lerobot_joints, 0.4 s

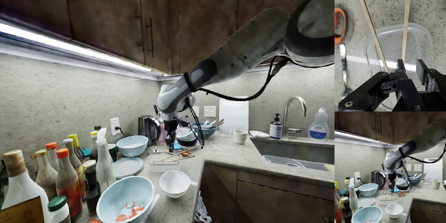R joints 1 39 4 -82 -3 122 -32, 725 44 274, 1 -1 -100, -61 79 -2, 24. Camera 261 405 571, 79 -59 -15, -60 -80 -5
{"j1.pos": 0.6, "j2.pos": 39.4, "j3.pos": 3.8, "j4.pos": -81.8, "j5.pos": -3.1, "j6.pos": 122.0, "j7.pos": -31.5, "grip.pos": 28}

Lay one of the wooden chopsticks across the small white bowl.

{"j1.pos": 0.2, "j2.pos": 40.5, "j3.pos": 4.3, "j4.pos": -80.4, "j5.pos": -2.8, "j6.pos": 121.2, "j7.pos": -32.0, "grip.pos": 27}
